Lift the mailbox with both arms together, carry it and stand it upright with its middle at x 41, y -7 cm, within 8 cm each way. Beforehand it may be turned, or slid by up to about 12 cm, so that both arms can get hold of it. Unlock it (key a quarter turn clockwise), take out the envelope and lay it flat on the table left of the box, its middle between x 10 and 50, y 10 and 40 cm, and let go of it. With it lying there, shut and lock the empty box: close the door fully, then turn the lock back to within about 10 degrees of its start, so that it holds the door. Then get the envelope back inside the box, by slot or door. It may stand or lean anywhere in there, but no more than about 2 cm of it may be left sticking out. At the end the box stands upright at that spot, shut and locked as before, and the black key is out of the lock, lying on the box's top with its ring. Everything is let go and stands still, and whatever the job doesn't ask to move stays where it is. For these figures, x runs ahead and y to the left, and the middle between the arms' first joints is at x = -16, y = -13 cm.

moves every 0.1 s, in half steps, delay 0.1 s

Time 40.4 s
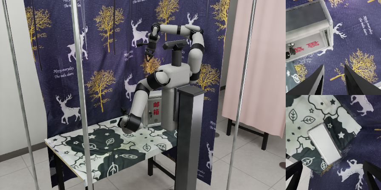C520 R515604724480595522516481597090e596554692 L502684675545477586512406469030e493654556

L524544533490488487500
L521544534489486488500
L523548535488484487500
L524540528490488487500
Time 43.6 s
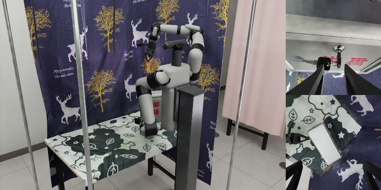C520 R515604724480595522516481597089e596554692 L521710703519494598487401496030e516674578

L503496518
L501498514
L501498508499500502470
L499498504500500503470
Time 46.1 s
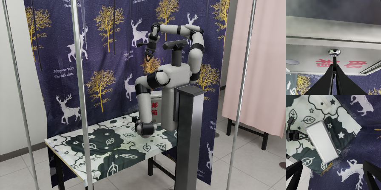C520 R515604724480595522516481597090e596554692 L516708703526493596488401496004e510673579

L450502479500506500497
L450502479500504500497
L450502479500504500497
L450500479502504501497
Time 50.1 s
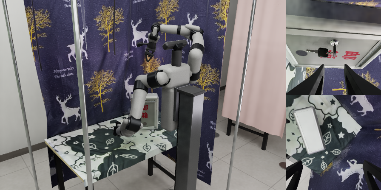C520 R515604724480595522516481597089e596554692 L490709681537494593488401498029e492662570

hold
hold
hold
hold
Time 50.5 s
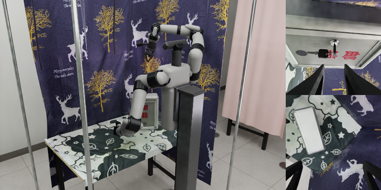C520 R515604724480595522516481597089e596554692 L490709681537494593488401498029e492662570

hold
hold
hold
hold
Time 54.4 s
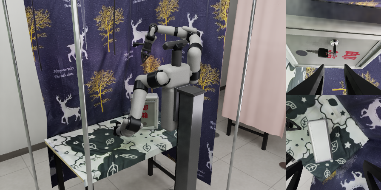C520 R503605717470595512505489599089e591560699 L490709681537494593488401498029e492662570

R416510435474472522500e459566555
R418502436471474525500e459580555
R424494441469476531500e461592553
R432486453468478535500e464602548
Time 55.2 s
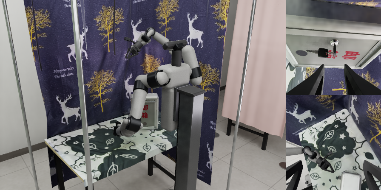C520 R475595701432565466473522594089e577595717 L490709681537494593488401498029e492662570

R498478548464508540500e492628501
R511488564466512537500e495624490
R522498576469516534500e500616482
R531508581471520531500e503608474
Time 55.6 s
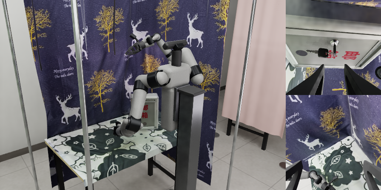C520 R476589713415534460472535590089e576619717 L490709681537494593488401498029e492662570

R538518582474522528500e507600470
R543526576478522523500e510586467
R543530567480520517500e510572467
R539528553484516513500e509556471
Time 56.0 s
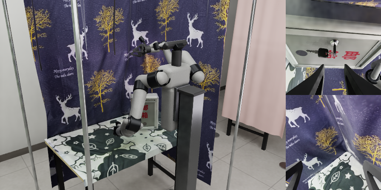C520 R484592730405512471479545587089e577637711 L490709681537494593488401498029e492662570

R530524539489514509500e507542477
R519514521495508506500e503526484
R506506508e501512493
hold
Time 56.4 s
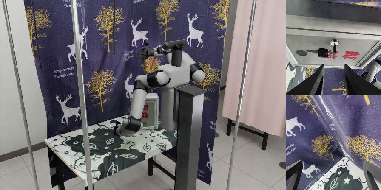C520 R490597738402505479484550585089e579644707 L490709681537494593488401498029e492662570

hold
hold
hold
hold
hold
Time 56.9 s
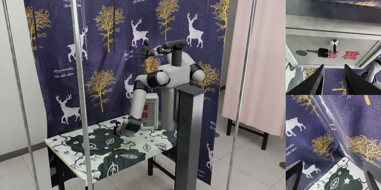C520 R490596737402505479484549585089e579645707 L490709681537494593488401498029e492662570

hold
Re501502498
R498502499497500503500e503506497
R497504500495498509500e509512492
R497508497493496512500e516518490
R495514496488496514500e522522487
R497516495489496517500e525526482
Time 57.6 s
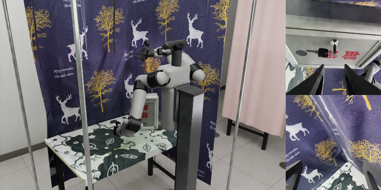C520 R489596738403495478479551583089e580647705 L490709681537494593488401498029e492662570

R501520493486496520500e531530479
R504522495485496524500e535532474
R508526496484496526500e537532471
R513528500482498527500e540532468
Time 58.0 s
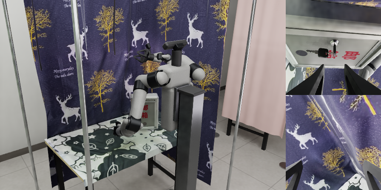C520 R490598738405477478468553578089e586653701 L490709681537494593488401498029e492662570

R518528500481498529500e545532465
R526532501481500531500e546532461
R531538503481504531500e549530457
R539544504480506533500e550528453
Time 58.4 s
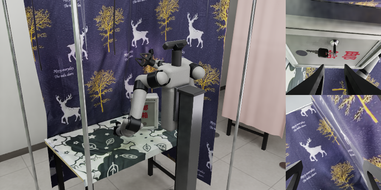C520 R495601738414452482456553573089e595659694 L490709681537494593488401498029e492662570

R546548505482508534500e551524452
R553552505483510533500e553520450
R559558505483514530500e551516449
R564560502486516530500e552514447
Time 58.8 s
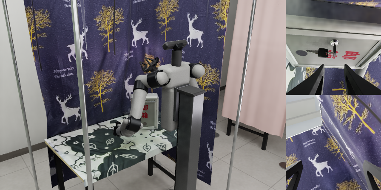C520 R506609740429430495448548571089e605664684 L490709681537494593488401498029e492662570

R568566497485518527500e549510448
R572570495486522522500e549506448
R574572489488524521500e548502449
R573572485490524518500e544498451
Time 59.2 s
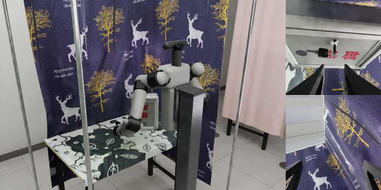C520 R521621740445417511451543576089e614666673 L490709681537494593488401498029e492662570

R571570478490524515500e541494454
R570566476493526512500e539492457
R566566472494526508500e536490460
R561562471493524505500e534488463
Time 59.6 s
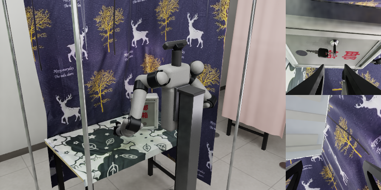C520 R536633736458412523462540583089e622665664 L490709681537494593488401498029e492662570

R554554467495522503500e531488466
R548546467494520500500e526488469
R540540471496516499500e522488474
R533536473496514499500e520490480
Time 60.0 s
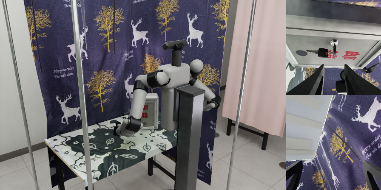C520 R547642730465412531475541588089e628663657 L490709681537494593488401498029e492662570

R526530478496512499500e516492484
R519522484497508497500e512492489
R511512491e507496495
R504506495e504498498
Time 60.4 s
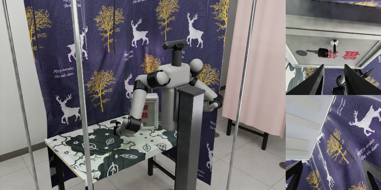C520 R553647726467412535483542589089e631662654 L490709681537494593488401498029e492662570

R500504500
hold
hold
hold
hold
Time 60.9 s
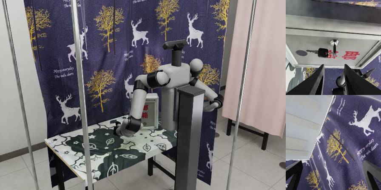C520 R553647725467413535483542589089e631661654 L490709681537494593488401498029e492662570

hold
R492530494495498496460 L481490507500498503540
R485560490494496492460 L462480515499498504540
R484564491492498491460 L455478517498496506540
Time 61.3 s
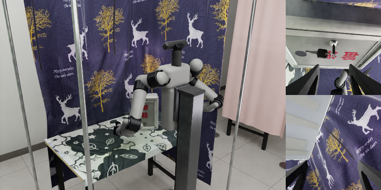C520 R552651724465414537483545588064e631662654 L489708682536493593487401498054e491662570

R484558491492496491467 L454472527499496507521
R482558490495496490483e491504514 L461474530499496507509
R484560491493496489500e491502516 L467474530499496507500
R484558494493496489500 L468474535499496507500
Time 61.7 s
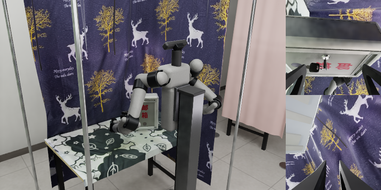C520 R549665722458419541484551584019e629663654 L481703686534496594491400499084e488661572

R484560494492496488500 L469472540499494507500
R484558491492494488500 L472470542502494507500
R482558490491494489500 L481476541500496506500
R484556494492494488500 L485476542500496506500
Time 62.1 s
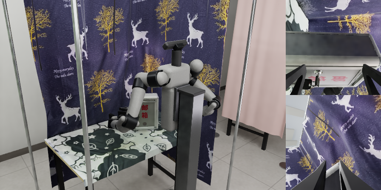C520 R546677720450426544486557581019e627664655 L476699693532498595496400499084e486662576

R484550494491496489500 L488478539
R488534498494498492500 L491486526
R488526498494498492500e497498513 L495490522499498502500
R490526499494496492500e499496517 L499494520
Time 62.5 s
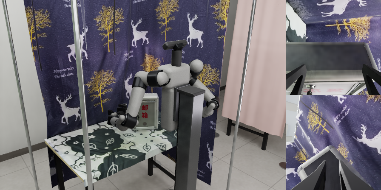C520 R544686719444431546487562577019e625665656 L473695699530498595498400498084e485662580

R493526502494496492500 L503492521500498503500
R496524505494498492500 L500490518
R493520502494498495500 L500494516
R493518499494498495500 L500494516
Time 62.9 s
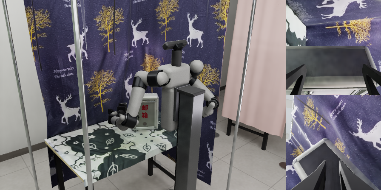C520 R543690718440435547489565575019e625664657 L473694701529498596498400499084e486663582

R494518500497498495500 L500494516500498503500
R493516499497498495500 L498496514
R494514500 L501498511
R494508500 L504498508
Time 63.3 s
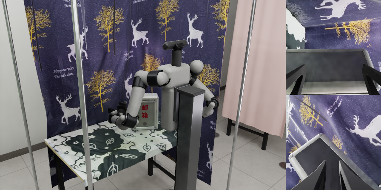C520 R542693718438438548490567574019e625664658 L473693704528498596499400498084e486663583

R496506502 L500498506
R496502502 L502502504
R496500502 L500502503
R496502502 L502500504
R496502502
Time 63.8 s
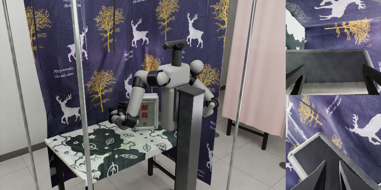C520 R542694718438438548490567573019e625665658 L473693704528498596499400498084e486663583

hold
hold
hold
hold
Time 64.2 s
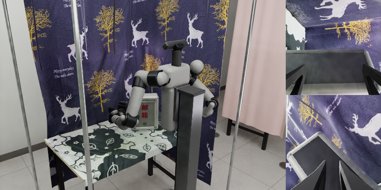C520 R542694718438439548490567573019e624665658 L473693704528498596499400498084e485663584

R490500494498504499500 L513500506499504502500
R478498489498506499500 L527500512500508500500
R476494488502506501500 L535498511500510497500
R481492495 L532498506500508497500
R490496499 L520500501
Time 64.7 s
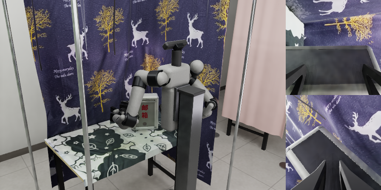C520 R538694716439439550492568573019e622666656 L478693706532499595499400499084e485663585

R491498498 L520500498501504498500
R491498498 L523500498501506498500
R491496498499500502500 L525500498500506497500
R494496498 L523500498500506497500
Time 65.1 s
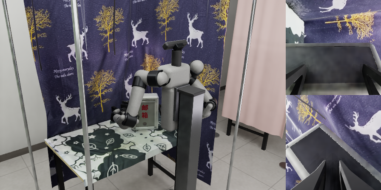C520 R536694715439439551493568573019e621667656 L480693707534499594500400499084e486663585

R493496496 L528498498501506496500
R488496495502498501500 L534498497501508496500
R487496494 L539500497501510496500
R482492493500494503500 L547500497501510493500
